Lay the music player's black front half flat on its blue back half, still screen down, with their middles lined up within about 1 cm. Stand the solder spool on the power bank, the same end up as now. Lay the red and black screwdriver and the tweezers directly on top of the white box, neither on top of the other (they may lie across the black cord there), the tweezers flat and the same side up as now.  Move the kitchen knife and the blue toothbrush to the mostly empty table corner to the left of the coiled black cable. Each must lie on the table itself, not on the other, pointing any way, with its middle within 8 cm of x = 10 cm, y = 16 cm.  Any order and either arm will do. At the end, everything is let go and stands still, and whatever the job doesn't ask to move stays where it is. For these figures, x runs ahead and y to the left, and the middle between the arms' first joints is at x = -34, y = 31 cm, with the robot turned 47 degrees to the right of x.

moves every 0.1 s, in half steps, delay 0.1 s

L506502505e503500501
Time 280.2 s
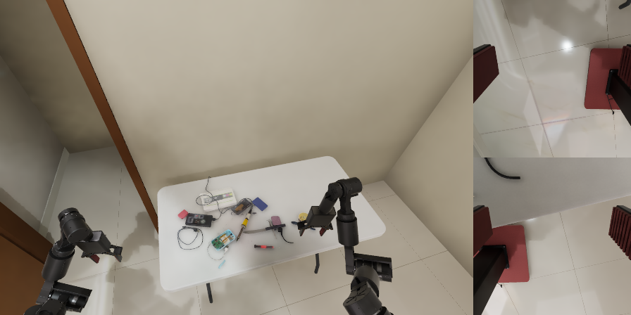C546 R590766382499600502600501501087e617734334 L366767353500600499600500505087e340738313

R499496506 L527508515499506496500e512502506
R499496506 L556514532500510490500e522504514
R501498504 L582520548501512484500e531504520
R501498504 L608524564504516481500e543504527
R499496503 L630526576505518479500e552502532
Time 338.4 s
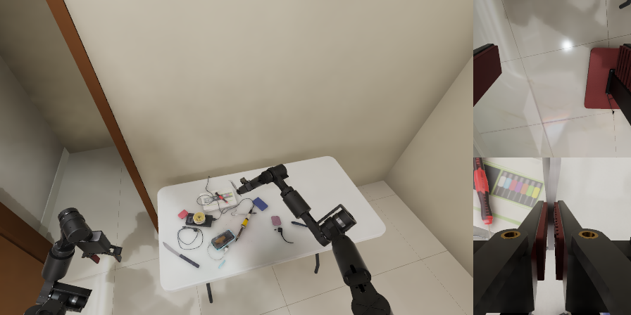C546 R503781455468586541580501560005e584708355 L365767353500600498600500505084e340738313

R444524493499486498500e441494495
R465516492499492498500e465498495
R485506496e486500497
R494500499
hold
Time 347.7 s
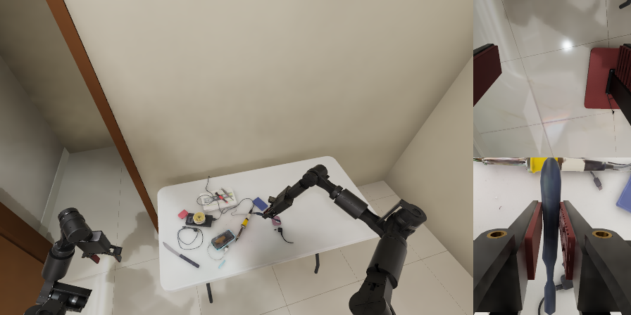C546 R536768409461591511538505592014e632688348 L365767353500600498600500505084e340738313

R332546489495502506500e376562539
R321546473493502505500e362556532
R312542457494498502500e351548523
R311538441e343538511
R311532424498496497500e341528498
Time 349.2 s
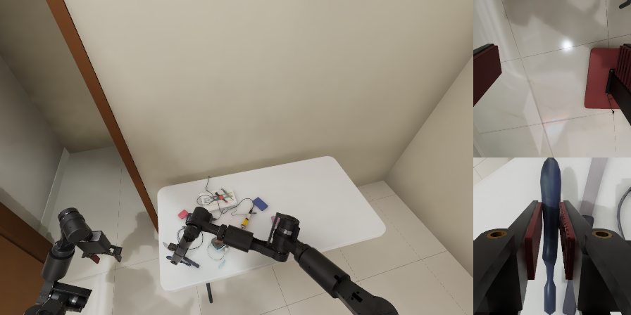C546 R430787361466594510532502595014e541704340 L365767353500600498600500505084e340738313

R490500485e491500494
R498500497
hold
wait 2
R502510499
R502522499
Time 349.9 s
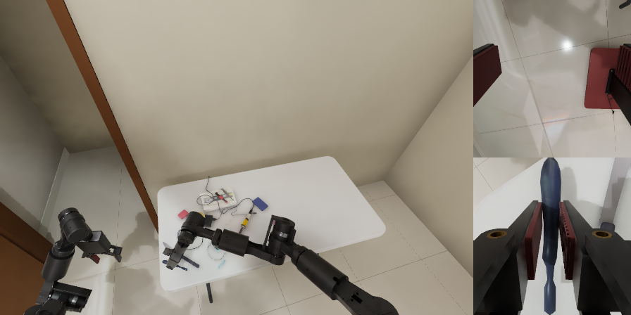C546 R427788357466594510532501595014e537703337 L365767353500600498600500505084e340738313

R502528499
R500528500
R502528499
R502526499
R500520500
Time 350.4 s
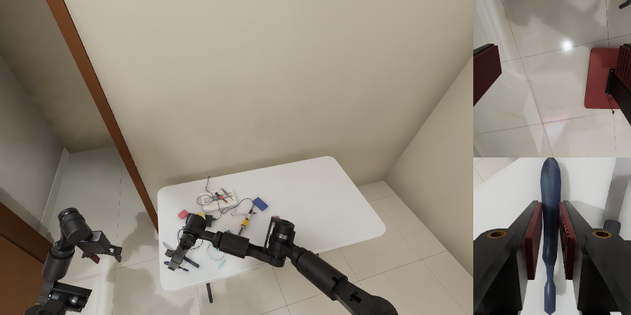C546 R428795358466594511533501595014e538706336 L365767353500600498600500505084e340738313

R500514500
R500510500
R499508498
R499504498500500500514
R499502498500498500511e502490506
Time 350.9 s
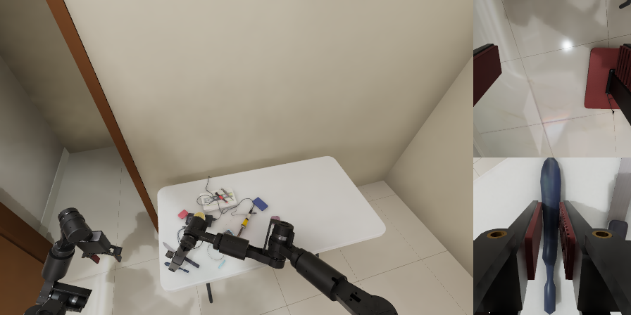C546 R428797358466594511533501595015e538707336 L365767353500600498600500505084e340738313

R502478499500500500508e504480512
R501452502
R499428503503498501540
R499416503501498502540
R497446502500500500540
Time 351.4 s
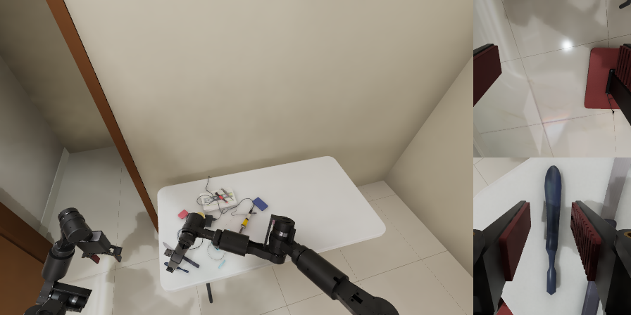C546 R428785357466594511531501595053e538702338 L365767353500600498600500505084e340738313

R498480504500500500533
R501498502500500500521
R500500500500500500511
hold
hold
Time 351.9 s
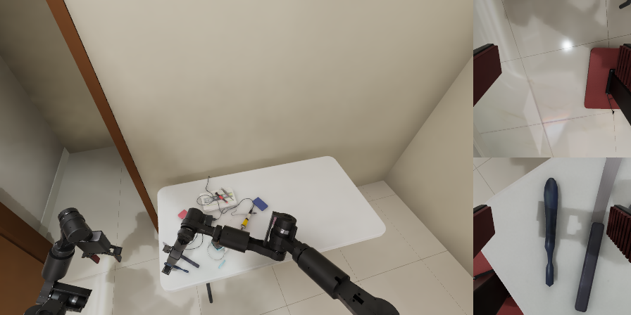C546 R428782358466594511532501595085e539699340 L365767353500600498600500505084e340738313

hold
R531464506
R560428510
R580418518
R587424518
R593432519
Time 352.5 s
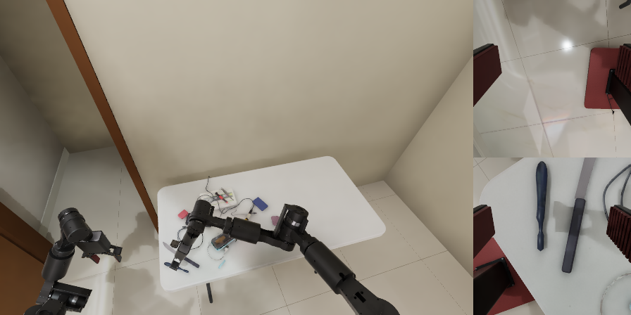C546 R442768359466594510531501595085e552696348 L365767353500600498600500505084e340738313

R596436519
R597438521
R597436521
R557462512
R519488506
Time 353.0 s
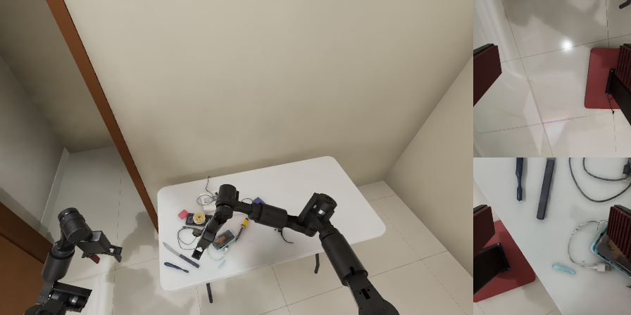C546 R463754363466594511532501595085e569691357 L365767353500600498600500505084e340738313

hold
hold
hold
hold
hold
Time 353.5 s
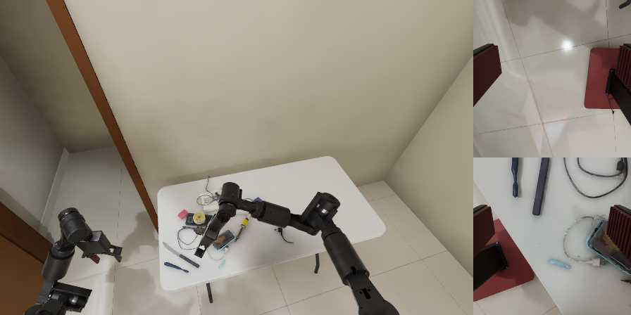C546 R464753364467594511532500595085e571690357 L365767353500600498600500505084e340738313

hold
hold
hold
hold
hold
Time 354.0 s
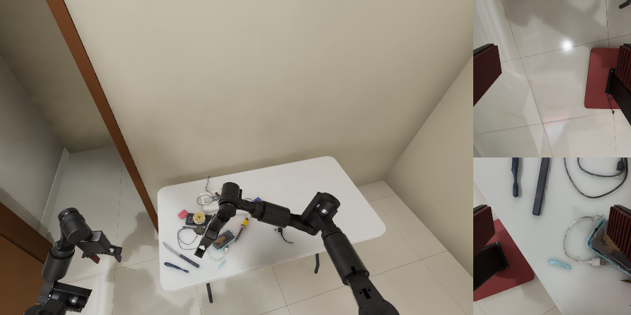C546 R464753364467594511532500595085e571690357 L365767353500600498600500505084e340738313

hold
hold
hold
hold
hold
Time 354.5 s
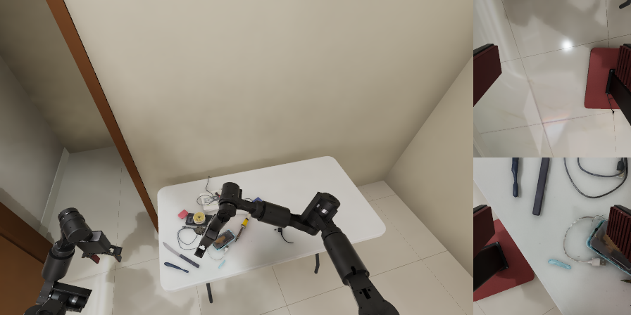C546 R464753364466594511532500595085e571690357 L365767353500600498600500505084e340738313

done
